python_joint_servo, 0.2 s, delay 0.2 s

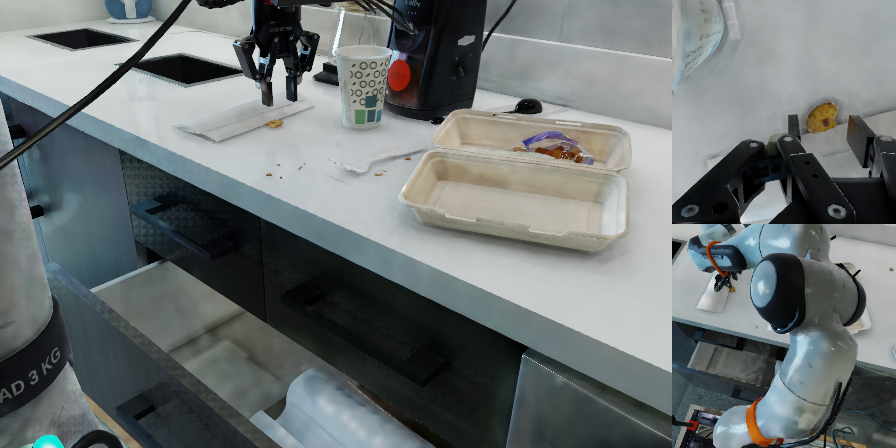R joints -20 43 57 -103 -42 122 -26, 562 311 48, -1 0 -100, -98 19 1, 41. Camera -73 -385 309, 66 60 -46, 67 -74 0
arm.servo_j([-0.345, 0.742, 0.993, -1.799, -0.731, 2.130, -0.454])
arm.gripper.move(0.041)

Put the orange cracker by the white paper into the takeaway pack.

arm.servo_j([-0.336, 0.752, 0.979, -1.814, -0.750, 2.159, -0.444])
arm.gripper.move(0.042)
